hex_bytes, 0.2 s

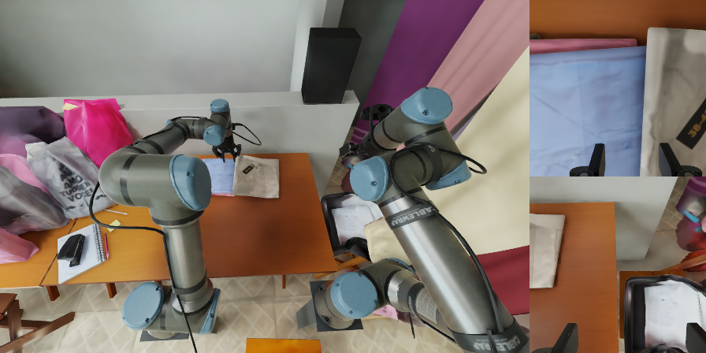R 309 510 487, -2 90 43, 100 1 3, 88. L -178 785 731, 1 100 1, 100 -1 7, 47. Camera 919, 0 78 62, 100 0 0

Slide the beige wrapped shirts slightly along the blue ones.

8008008008008008000007FC7FF95D8097F5800850
